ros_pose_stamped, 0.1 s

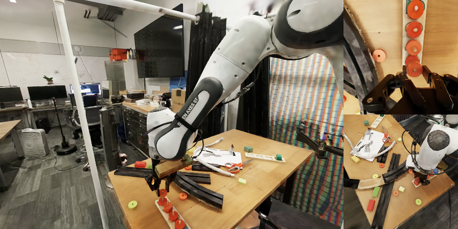R 534 132 66, 0 -1 -100, 22 98 -1, 35. Camera 134 463 518, 69 -68 -24, -71 -71 -3
pose: {position: {x: 0.5336, y: 0.1316, z: 0.0661}, orientation: {x: -0.111, y: -0.994, z: 0.003, w: 0.002}}
gripper: {position: 0.0354}

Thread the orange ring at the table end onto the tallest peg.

pose: {position: {x: 0.5326, y: 0.1327, z: 0.0439}, orientation: {x: -0.116, y: -0.993, z: 0.004, w: 0.003}}
gripper: {position: 0.0000}
